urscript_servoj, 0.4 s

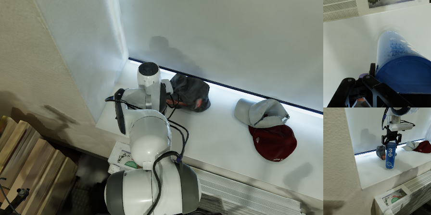R joints 8 14 -4 -117 1 132 31, 589 37 192, 0 0 -100, 47 88 0, 77. Camera 49 4 1311, 45 -1 -89, 0 -100 1
servoj([0.1370, 0.2467, -0.0750, -2.0462, 0.0143, 2.3080, 0.5357])
rq_move(30)

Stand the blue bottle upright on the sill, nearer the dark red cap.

servoj([0.0170, 0.1920, -0.1716, -2.0478, 0.0287, 2.2531, 0.5251])
rq_move(148)
